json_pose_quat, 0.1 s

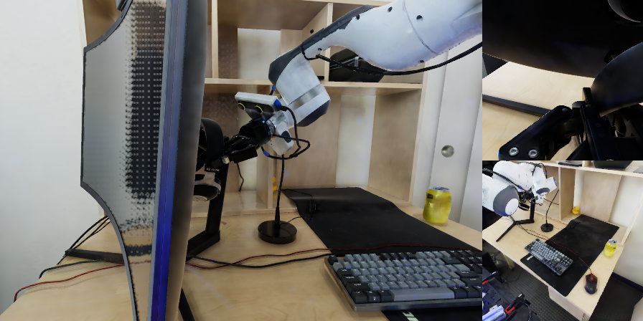R 654 364 250, -40 80 -45, 85 51 15, 18. Camera 126 383 343, 97 -15 -17, -16 -99 0
{"arm": {"position": [0.654, 0.364, 0.250], "rotation": [0.424, -0.386, -0.757, -0.313], "gripper": 0.018}}

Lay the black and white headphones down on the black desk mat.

{"arm": {"position": [0.645, 0.356, 0.303], "rotation": [0.401, -0.364, -0.779, -0.315], "gripper": 0.001}}
